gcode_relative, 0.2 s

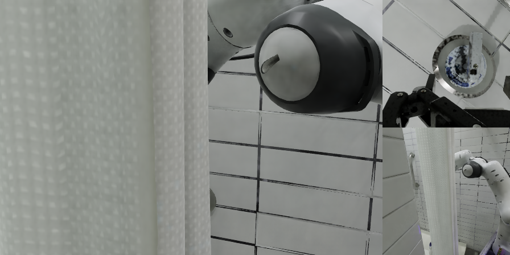R 773 -192 419, 23 -90 -37, 70 42 -58, 88. Camera -85 564 637, 68 -68 -25, -71 -71 0

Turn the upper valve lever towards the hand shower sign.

G91 G1 X0.0 Y0.0 Z0.0 A0.2 B-0.2 C0.2 S87.2
